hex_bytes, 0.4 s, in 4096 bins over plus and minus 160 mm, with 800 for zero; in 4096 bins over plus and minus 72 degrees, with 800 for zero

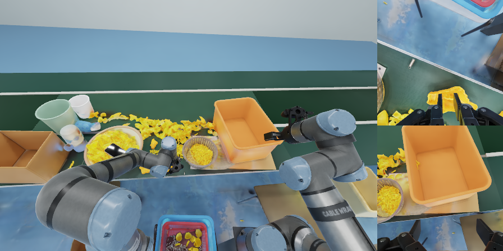R 423 567 425, 2 89 46, 100 -1 -3, 88. L -79 938 453, -1 100 6, -88 2 -47, 21. Camera 995, 3 75 66, 100 -3 0

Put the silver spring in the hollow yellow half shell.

8008008008008008000008057F67FB7FD800804C19
